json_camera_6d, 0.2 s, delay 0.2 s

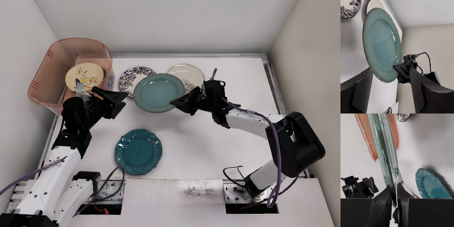R 18 -46 813, -75 -24 62, 30 71 64, 5. L -183 -56 739, 42 -64 65, 34 -55 -76, 56. Camera 854, 0 -49 -87
{"right": {"position": [0.018, -0.046, 0.813], "rotation": [0.590, -0.665, 0.458, 0.302, 0.708, 0.639], "gripper": 0.005}, "left": {"position": [-0.183, -0.056, 0.739], "rotation": [-0.842, -0.539, 0.011, 0.343, -0.552, -0.760], "gripper": 0.056}}

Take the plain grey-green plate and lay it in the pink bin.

{"right": {"position": [-0.019, -0.101, 0.793], "rotation": [0.601, -0.690, 0.403, 0.218, 0.627, 0.748], "gripper": 0.000}, "left": {"position": [-0.183, -0.056, 0.739], "rotation": [-0.842, -0.539, 0.011, 0.343, -0.552, -0.760], "gripper": 0.057}}
